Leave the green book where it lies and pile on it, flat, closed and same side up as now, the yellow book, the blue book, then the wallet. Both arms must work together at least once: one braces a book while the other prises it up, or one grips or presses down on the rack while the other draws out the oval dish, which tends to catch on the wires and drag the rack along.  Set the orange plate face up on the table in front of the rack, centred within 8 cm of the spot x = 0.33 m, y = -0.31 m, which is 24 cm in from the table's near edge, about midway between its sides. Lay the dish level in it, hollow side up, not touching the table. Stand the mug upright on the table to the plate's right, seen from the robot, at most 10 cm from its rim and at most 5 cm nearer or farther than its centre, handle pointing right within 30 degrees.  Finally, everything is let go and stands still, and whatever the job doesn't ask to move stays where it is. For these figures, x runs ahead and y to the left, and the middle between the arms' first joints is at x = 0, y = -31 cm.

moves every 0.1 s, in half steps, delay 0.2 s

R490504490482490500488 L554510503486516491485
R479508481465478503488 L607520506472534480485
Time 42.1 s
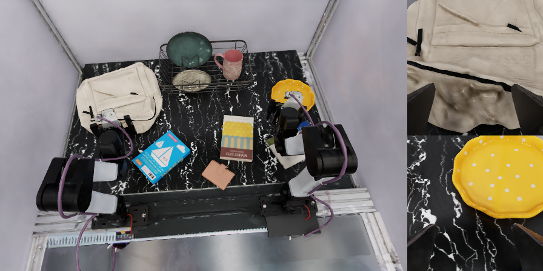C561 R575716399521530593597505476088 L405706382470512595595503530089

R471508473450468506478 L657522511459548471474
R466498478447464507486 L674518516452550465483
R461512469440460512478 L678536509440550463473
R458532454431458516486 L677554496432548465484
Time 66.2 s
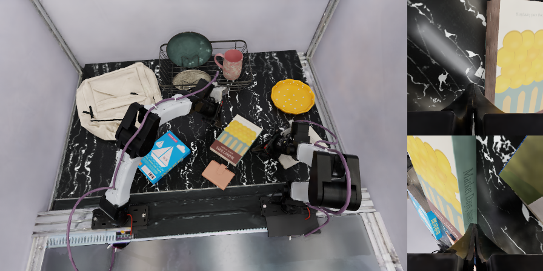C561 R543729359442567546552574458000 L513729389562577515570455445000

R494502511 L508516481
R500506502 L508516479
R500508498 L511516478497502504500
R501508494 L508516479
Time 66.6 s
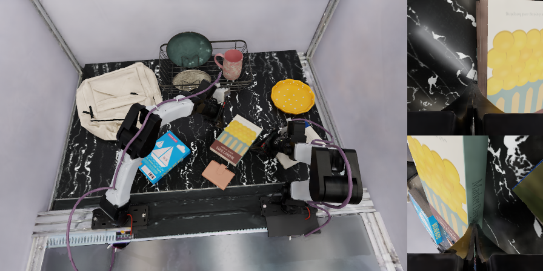C561 R542729362442566549552575461000 L515728387563577515569455443000

R502508492 L508516481
R496506499 L508514481
R492504507 L508514481495500503500
R486502519 L501512486
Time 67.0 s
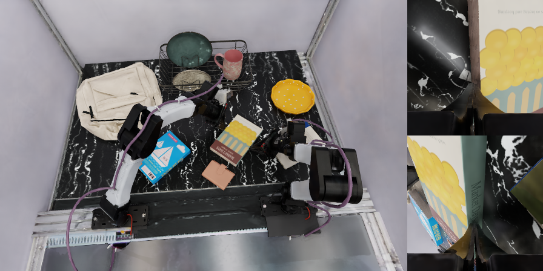C561 R542730362443566549552575460000 L516728386563577514568455442000

R481498533 L499510487
R485492534 L499510487
R490482537510500502500 L499508485494500501500
R497480534512502501500 L504508480492502500500
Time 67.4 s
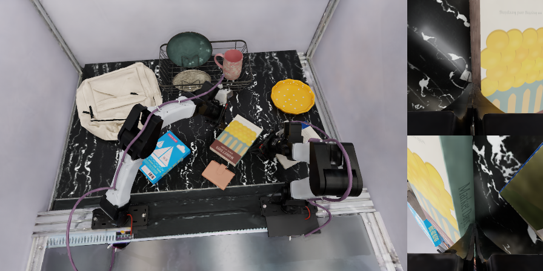C561 R540733361443569545552573456000 L516729387562577515569456442000

R497480532512502501500 L505508478492502500500
R497480532512502501500 L505508478492502500500
R499480533512500501500 L505508478492502500500
R499480533512500501500 L505508478492502500500
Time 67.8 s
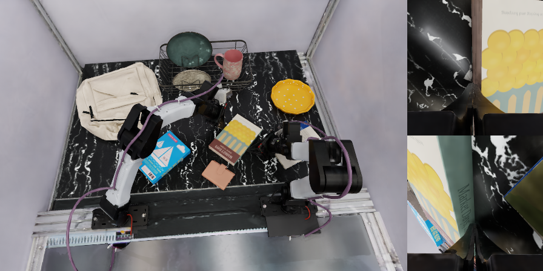C561 R539733361443568545552573455000 L515729387561577516569457442000

R500480531512500501500 L507506477492502498500
R500480529513500499500 L507506477492502498500
R500480529513500499500 L507506477492502498500
R500480529513500499500 L506506479492502498500
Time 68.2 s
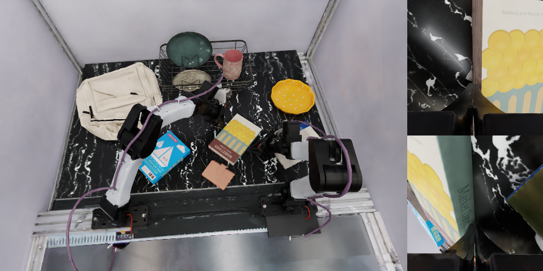C561 R539733362442568545552573455000 L515729388561578517570458442000

R500480529513500499500 L506506479492502498500
R500480529513500499500 L506506479492502498500
R500480529513500499500 L506506479492502498500
R500480529513500499500 L506504479492502498500
R500480529513500499500 L506504481492502498500
R500480529513500499500 L506504481492502498500
R500480529513500499500 L506504479492502498500
R500480529513500499500 L506504481492502498500
R500480529513500499500 L506504481492502498500
R500480529513500499500 L506504481492504498500
R500482529514500501514 L504504482492504498500
R500482529514500503508 L504502482492504498500
R500482531516500503513 L501502486492504498500
R502484527515502505506 L506502481492506498500
R504482527517502506518 L504502482492506498500
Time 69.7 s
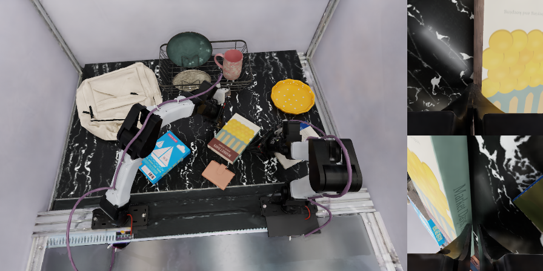C561 R539732362441567546551574456007 L514730388560578517571458443000

R505482526519502508515 L506502483494506499500
R505480524521502508523 L506500481495508497500
R506480520521504508515 L513498478495510495500
R504480519520504510523 L515498477493510494500
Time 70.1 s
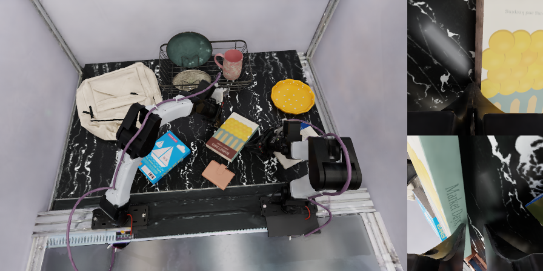C561 R537730363437562547548578460025 L512730390559579518572459445000

R506482518518504510515 L519496475493510494500
R504478519518504510523 L519494475493510492500
R505480517515504505515 L523492476493510492500
R502478519517504506515 L523492476493510492500
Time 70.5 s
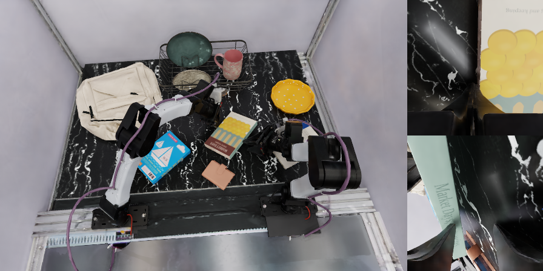C561 R537728364433555550543583465046 L510731390558580518573459445000

R500478520515504505507 L525492477493510492500
R495474522518504510496 L525492477493510492500
R491470523520504512495 L525492477495510493500
R489466522521504517490 L526492475493510492500
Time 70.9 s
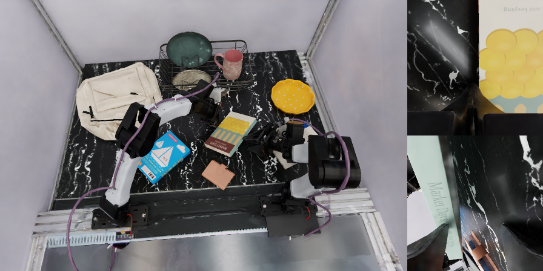C561 R537726366432550553539586469061 L510731390558580518573459445000

R485464521523502519495 L526492475493510492500
R483458521525500519489 L526492475493510492500
R483458521526500520493 L526492475493510492500
R482456519527498518488 L528492475495510493500
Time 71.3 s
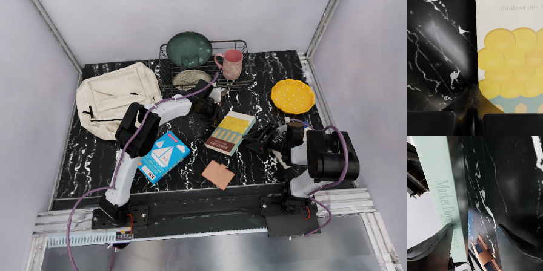C561 R536724367430542558532591472049 L510731390558580518573459445000

R482458517527498518493 L528492475495510493500
R481458512525498517489 L526492475495510493500
R482464508523498517493 L525492477495510493500
R485472503516498512495 L520492482495508493500
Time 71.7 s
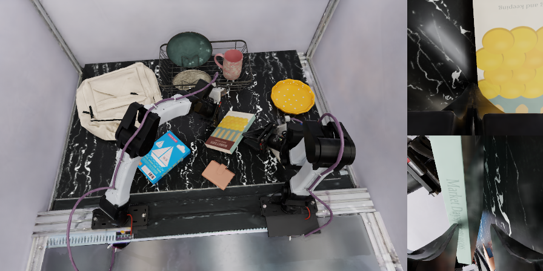C561 R534720370427530561523595481036 L509731391558580518573459445000

R488482499511498506500 L515490487495506493500
R491488496506500501500 L510490492495506493500
R495496495 L502490502497502493500
R495496495498502500512 L501494506499502494500
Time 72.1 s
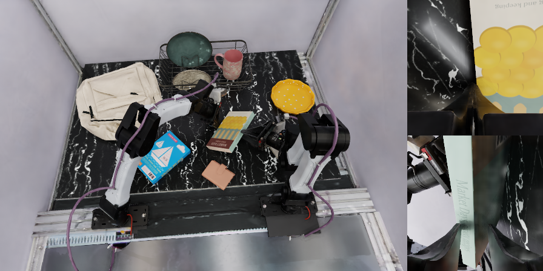C561 R532716371424519562516598490031 L510731389558580516572458445000

R495494495496502499512 L502496511501502494500
R491488496496502497522 L502498511501502494500
R491484496496502497514 L499504516
R493490496494502499510 L496504520
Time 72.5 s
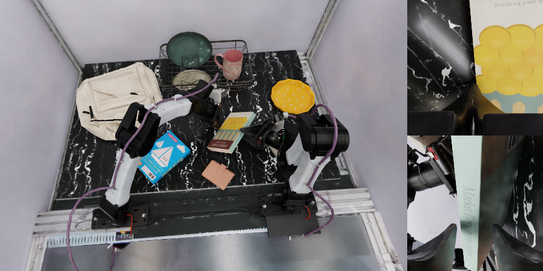C561 R530714371424518562516598492044 L511730388560579513571455445000

R498500498492502498500 L494504519506498499500
R502508498492502500500 L494502521506498499500
R502508498492502498500 L493502523508498500500
R502506498 L493502525508496500500
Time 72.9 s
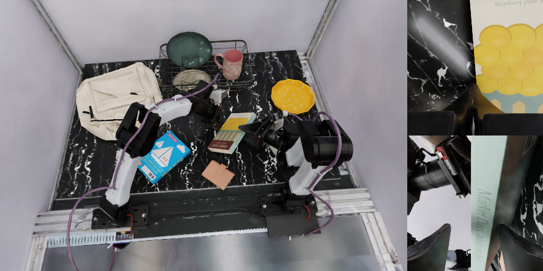C561 R529711372424518563517598492056 L511731387561578511570453446000

R502506498 L493502523508496500500
L493502523508496500500
L493502523508496502500
L491500523508496502500
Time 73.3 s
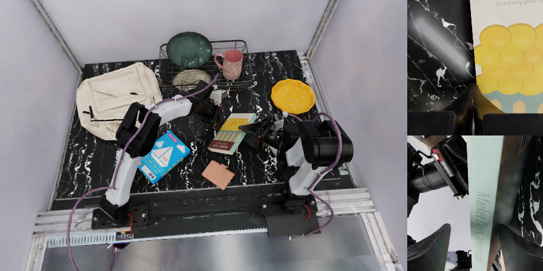C561 R529712371425520563517598489056 L511731387562578511569453445000

L492502521506496501500
L490502518505496503500
L491502514
L492502511
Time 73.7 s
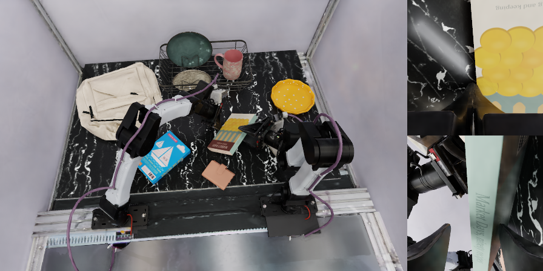C561 R529713371425521563517598488056 L512731388563577512569453445000

L492502509
L492502507
L495502505
L495500505
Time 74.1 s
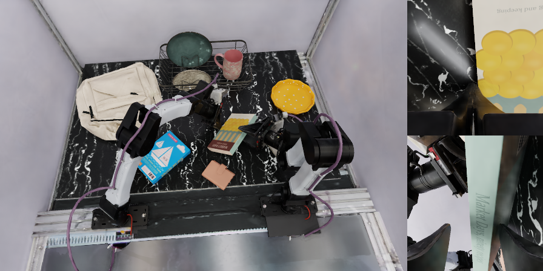C561 R529713371425521563517598488056 L512731388562577513569454445000

L495500503
L495500503
L496500501
L498500502
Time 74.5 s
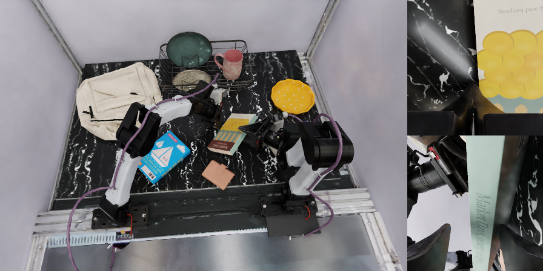C561 R529713371425521563517598488056 L512731389562577514570454445000

hold
hold
hold
hold
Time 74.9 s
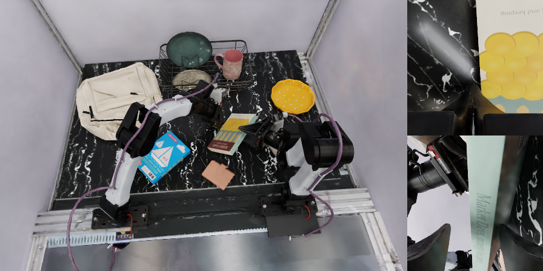C561 R529713371425521563517598488056 L511731389561578515570455444000

hold
R492502507499500496500 L504502491498502500500
R485508511494500491500 L511504486498504500500
R480514518489500485500 L516506481
R477524524481502482500 L521506476498506500500
R481542525472506476500 L524506474498506500500
R483556523465508472500 L526506473498506500500
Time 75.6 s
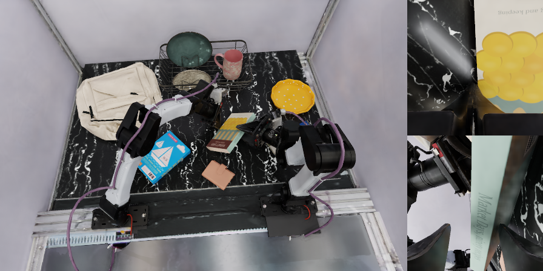C561 R526710373424522561521597491056 L511731389561578515570456444000

R488562518463510470487 L529506471498506500500
R493562513465510470487 L531506470498506498500
R503560505470508475475 L531506468498506498500
R511556498476506479484 L531506468498506498500
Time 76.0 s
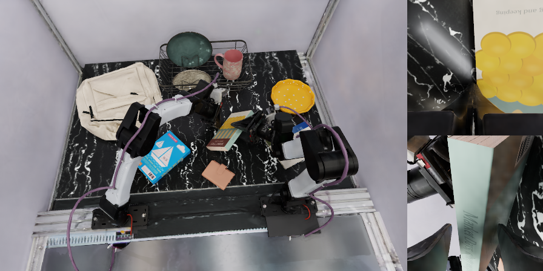C561 R523714376427534559530594482049 L511731389561578515570456444000

R511546496483506484460 L531504468496506497500
R508530502490504488466 L532500466496506497500
R505496505497502493477 L532480464495508497500
R508474502499502496478 L530462463495508497500
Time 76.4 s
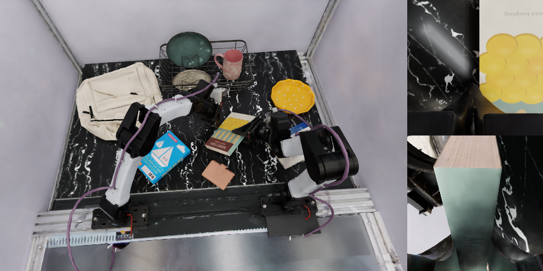C561 R525721374432548556538588471024 L511731390560578516571457444000

R513448497498502498477 L530442463495506497500
R519428496 L529426469497506495500
R514440501 L526434475497504493500
R508468500 L521442480500504492500
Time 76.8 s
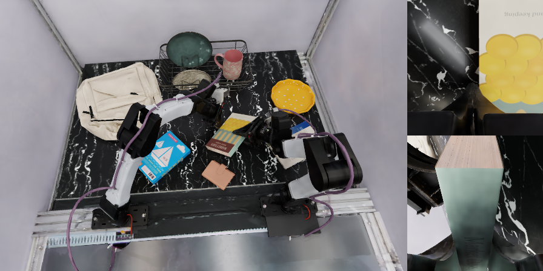C561 R526716373434549556540587471024 L513729388559580513571457444000

R501498496491498502490 L518450481500502492500
R497508493489498502490 L520452482502502490500
R496502497493498503490 L522450484502502490500
R496500499495498503490 L524450485502502490500
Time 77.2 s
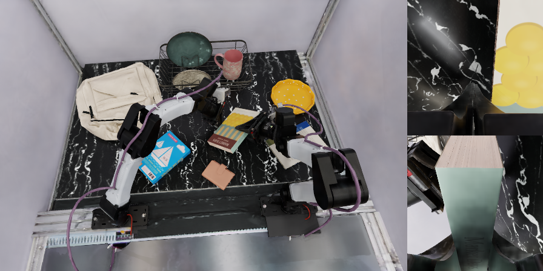C561 R527712373435549558541587472024 L513728387558581512571457444000

R496498501 L521452486502504490500
R497496504 L517462489502502490500
R497494505 L516474491502504492500
R499498504 L518478494500504492500
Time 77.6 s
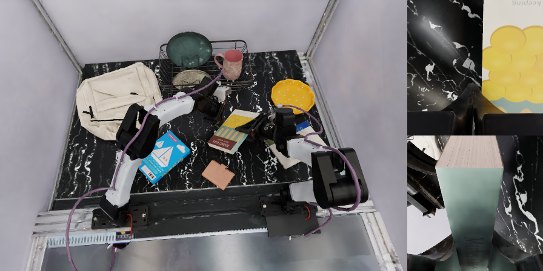C561 R527713373434550556540587470024 L513725386558580513571457444000

L518482492500504492500
R503502505 L516484491500504492500
R503502505 L516486491500504492500
R501502504 L516486491500504492500
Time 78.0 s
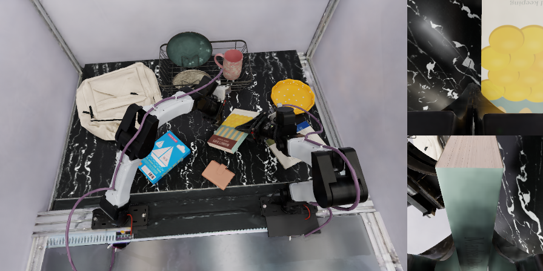C561 R527712373433549556539587471024 L513723387558580514571458444000

R501502504 L516486491500504492500
R501502504 L516486491500504492500
R501502504 L516486491500504492500
R502502502 L516488491500504492500
R504504503 L516488491500504492500
R504504503 L516488491500504492500
R502504502 L516488491500504492500
R502504502 L516488491499504494500
R504504503 L516488491499504494500
R560506498500524498490 L469470481498504500500
R616508494502546500490 L420450473499506504500
R666512486504566501490 L369454462498506508500
R683518473502572500490 L317484474500502518500
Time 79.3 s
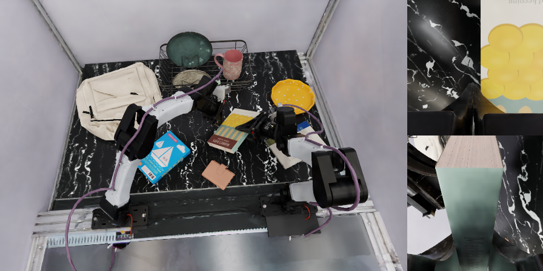C561 R530711373434548558538587470024 L513721385560579513570456443000

R671526464499566504490 L282538485497500526500
R660530458497560505490 L265576490491496533500
R648534456498554508490 L267588480487500532500
R636532455500550508490 L276580467490504529500
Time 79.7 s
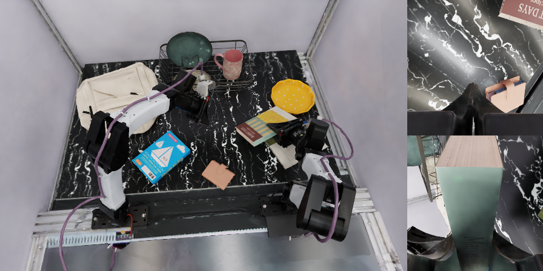C561 R565711374471545584520589460024 L491707378565575513566454440000

R579528465501528506490 L283566463491506523500
R526524475501508504490 L282562458492506521500
R484518487504492501490 L285566453490508518500
R476516489506488499490 L287576445487510516500
